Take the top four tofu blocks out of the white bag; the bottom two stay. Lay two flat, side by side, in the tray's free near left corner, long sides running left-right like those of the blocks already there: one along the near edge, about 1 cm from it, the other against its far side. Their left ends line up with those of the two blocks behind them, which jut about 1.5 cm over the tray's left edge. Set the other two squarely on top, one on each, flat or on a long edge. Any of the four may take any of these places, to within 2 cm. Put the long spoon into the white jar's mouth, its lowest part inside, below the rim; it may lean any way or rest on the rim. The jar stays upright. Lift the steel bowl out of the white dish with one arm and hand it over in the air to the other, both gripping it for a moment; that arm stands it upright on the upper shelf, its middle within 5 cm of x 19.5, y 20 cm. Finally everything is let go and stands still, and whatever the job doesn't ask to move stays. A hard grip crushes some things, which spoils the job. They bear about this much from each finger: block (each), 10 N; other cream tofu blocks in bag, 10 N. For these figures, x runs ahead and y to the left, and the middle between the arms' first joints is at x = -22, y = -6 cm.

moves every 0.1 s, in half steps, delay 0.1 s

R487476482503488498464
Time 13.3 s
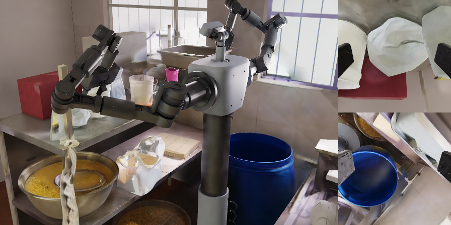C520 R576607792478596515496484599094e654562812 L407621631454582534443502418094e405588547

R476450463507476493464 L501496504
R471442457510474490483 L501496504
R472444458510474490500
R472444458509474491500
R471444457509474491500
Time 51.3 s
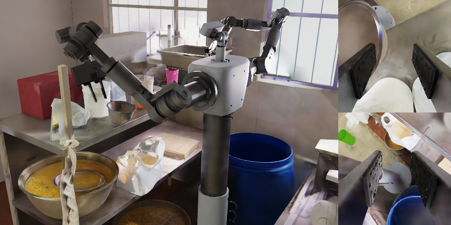C520 R549613748450578462481533592030e661557805 L417627645528595490416520449040e425542582

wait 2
R499518508489508495500e501512509
R498564528460530482500e508554531
R506622543427554464500e521602549
R525668538410568451500e536628543
R549686519410570444500e550626521
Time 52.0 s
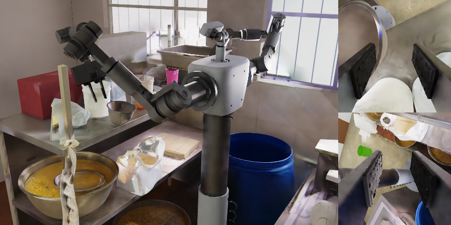C520 R551636756450567445523571566030e666572811 L417627645528595490416520449040e425542582

R562664497425560448500e552602500
R551606488454538464500e539562492
R521542492482514486500e515522494
R503508498
hold
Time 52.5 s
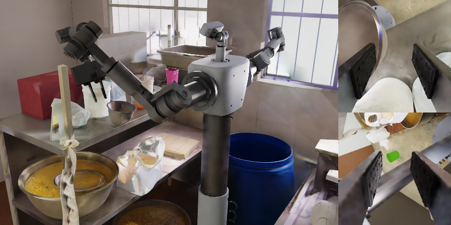C520 R560661755449558436558578525030e674590812 L417627645528595490416520449040e425542582

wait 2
Re500500500
R497504500502498503500e498500501
R494508499505494506500e494500505
R494510499506492508500e489502508
R494514499507490510500e487502509
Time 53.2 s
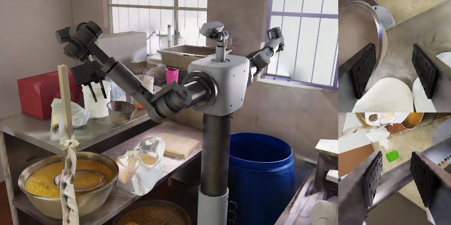C520 R559661755449558436554579529030e672590813 L417627645528595490416520449040e425542582

R492518499509488513500e482504513
R489524498511486515500e477506516
R486528498512484516500e473508517
R488532497513484518500e473512517
R488536497514482519500e473516517
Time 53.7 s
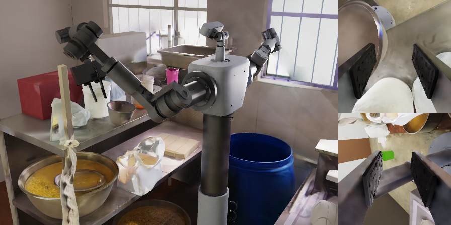C520 R556667755449557436537582544030e667591816 L417627645528595490416520449040e425542582

R486540498514482519500e471520518
R486544495514482522500e473524517
R489548495515480524500e475530516
R492552496516482523500e476532515
R492556496516482523500e478536514
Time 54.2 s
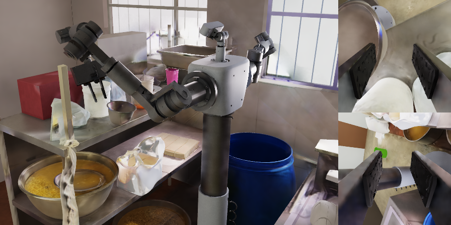C520 R552678754448556435508578561030e660597821 L417627645528595490416520449040e425542582

R495560494518482521500e479540512
R498564494518482521500e484542509
R501564494518482521500e487544507
R505566494518484521500e492542503
R510566493520484520500e497542500
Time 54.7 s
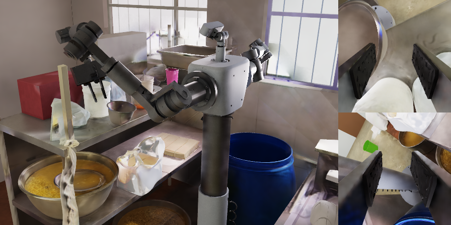C520 R551695754447557437479564574030e656608823 L417627645528595490416520449040e425542582

R514566492517486517500e500542497
R517566493517486517500e502540496
R520564493518488514500e505536494
R524560492517488513500e509534491
R524556492517488513500e509530491
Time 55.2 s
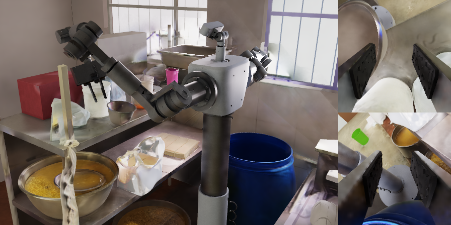C520 R555713752446559440457542580030e656619822 L417627645528595490416520449040e425542582

R524550492514490509500e509526491
R523542494513492508500e510522490
R521536495512492506500e509520491
R519530496508494504500e508514494
R513522498505496504500e506510495
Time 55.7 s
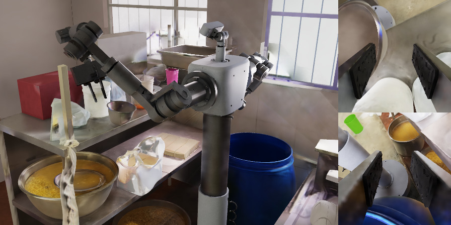C520 R560724751446562443448529581030e658625820 L417627645528595490416520449040e425542582

R508512497504498502500e503506498
R503504498e502502499
hold
hold
hold
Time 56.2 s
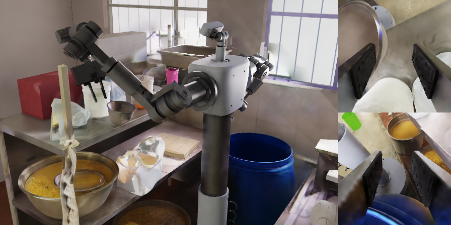C520 R561726751446563444447525581030e659627820 L417627645528595490416520449040e425542582

hold
R496500498498498501500e497506500
R479502491500492507500e488522501
R456504480503486515500e477544499
R436504470506480523500e468566496
R417504461507474527500e455584493
R399506457510472530500e442600485
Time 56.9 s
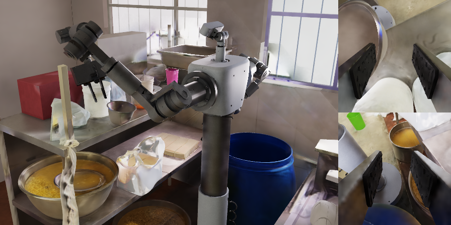C520 R550727746445558439434515574030e653638819 L417627645528595490416520449040e425542582

R386506452513472535500e432610475
R372506450516474535500e420616464
R360504451517476534500e410618451
R350502453517480534500e400618437
R345500457518486531500e393612424
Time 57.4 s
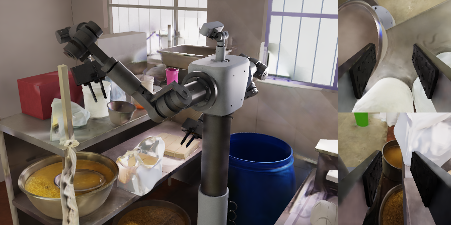C520 R512729734444550434418478553030e629669807 L417627645528595490416520449040e425542582

R343496461519490526500e388602411
R342494466517496520500e383590400
R347494470513500515500e384574391
R360494471511504509500e387560385
R376494469507506503500e391544381
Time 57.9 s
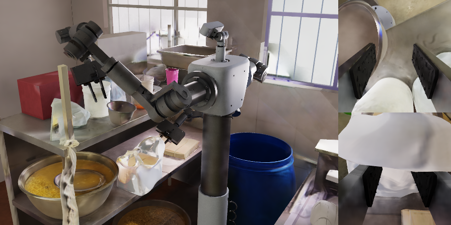C520 R475729727439550439421458545030e602691785 L417627645528595490416520449040e425542582

R392496467502506496500e398528384
R409498463500506493500e406514388
R428500458496506491500e419504396
R444500457495504489500e430496407
R459500458495502489500e441492419
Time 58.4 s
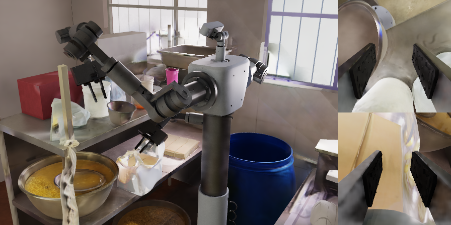C520 R450730718438554443421462549030e577697756 L417627645528595490416520449040e425542582

R472500461493502490500e455490434
R482500469494502492500e469490454
R490500480e481494474
R497500492e493498490
hold
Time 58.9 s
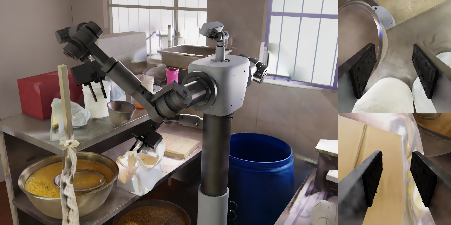C520 R445730710441556441420469551030e568695742 L417627645528595490416520449040e425542582

hold
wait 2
R499502496504500502540
R498504494509500506540
R498502494509502506534
R498502494508502504514
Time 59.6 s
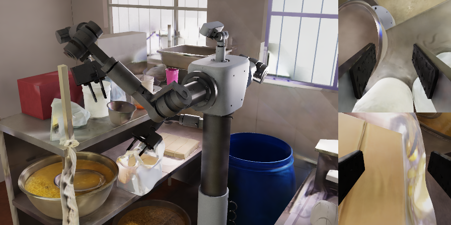C520 R445731710440557444421466550076e569696741 L417627645528595490416520449040e425542582

R498504494506502505500
R498504494506502505500e513506508
R501502494505500504500e511504515
R502502499
R498504501
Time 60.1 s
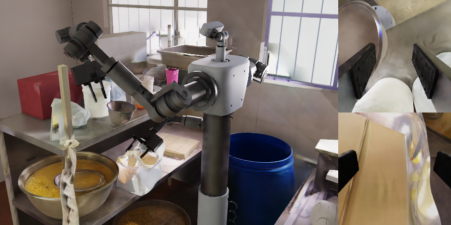C520 R445732707437557447423460549084e572697741 L417627645528595490416520449040e425542582

R498506501
R500504500
R500504500
R500504500
R500504500e504500512
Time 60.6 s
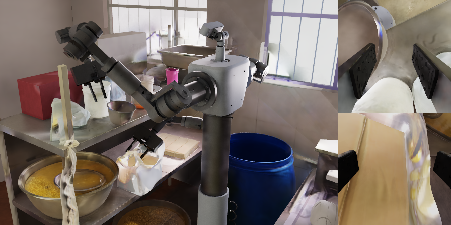C520 R444733708437557448423460549084e572697741 L417627645528595490416520449040e425542582

R500504500e503500515
R501506502
R500504500
hold
hold
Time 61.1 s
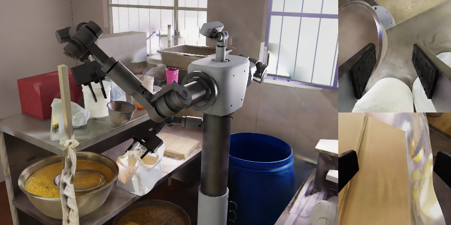C520 R444734707437557447423460550084e573697742 L417627645528595490416520449040e425542582

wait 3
R503504500501502502500
R506506498
R504504499
R503502498
R505502496
R508502497
